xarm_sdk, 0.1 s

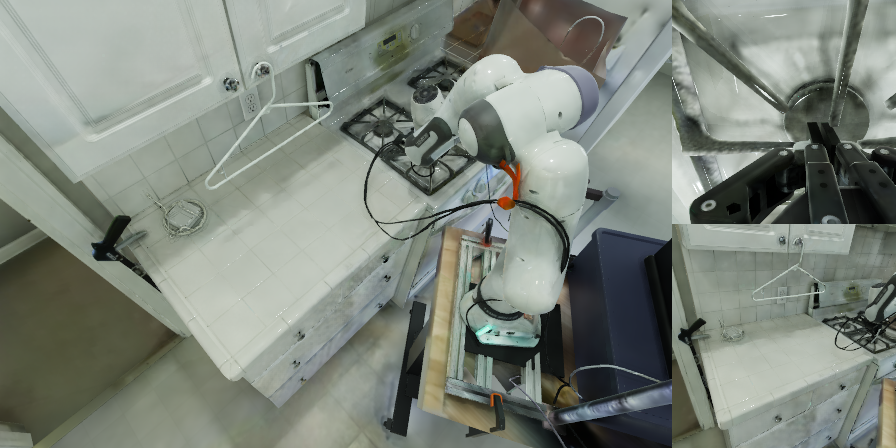R 238 -488 24, -21 -31 -93, 83 -55 -1, 6. Camera 314 468 955, 15 -53 -84, -96 -27 0
arm.set_servo_cartesian([238.1, -487.9, 24.2, -179.6, 21.8, 56.6])
arm.set_gripper_position(55)

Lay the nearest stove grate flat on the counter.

arm.set_servo_cartesian([238.0, -495.7, 21.9, -179.8, 22.3, 56.6])
arm.set_gripper_position(62)
